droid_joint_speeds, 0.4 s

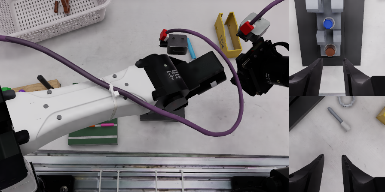R joints 11 61 48 -37 -24 -25, 257 -200 151, 51 49 -71, 70 -71 1, 26. L joints -63 107 86 -52 -27 -58, 227 -34 101, 53 -3 -85, -3 -100 2, 31. Camera -3 17 690, 36 1 -93, 1 -100 -1

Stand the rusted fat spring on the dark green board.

[0.00, 0.00, 0.00, 0.00, 0.00, 0.00, 0.70, 0.00, -0.01, 0.00, 0.01, 0.01, 0.01, 0.64]
